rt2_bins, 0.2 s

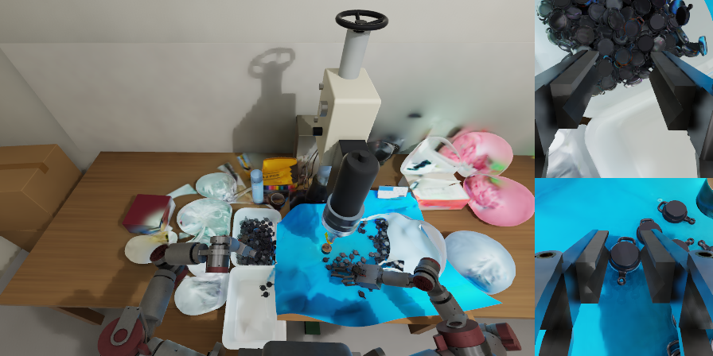R 363 -215 125, 32 65 -69, 89 -45 0, 23. L 432 176 181, 34 -16 -93, -43 -90 0, 36. Camera -53 62 1222, 66 3 -75, 3 -100 -1

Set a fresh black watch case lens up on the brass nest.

0 156 129 143 128 128 128 220 128 128 128 128 128 128 143
